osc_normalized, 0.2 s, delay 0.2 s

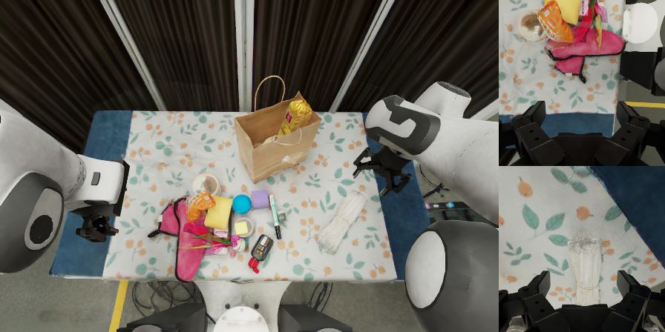R 459 -379 118, -31 21 -93, -64 -76 4, 79. L 326 254 311, -1 -2 -100, -100 -1 1, 85. Camera 194 -38 873, 39 2 -92, 2 -100 -1

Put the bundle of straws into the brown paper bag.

[-0.017, -0.016, -0.032, 0.017, 0.012, 0.004, -0.86, 0.000, 0.000, 0.000, 0.000, 0.000, 0.000, -1.00]
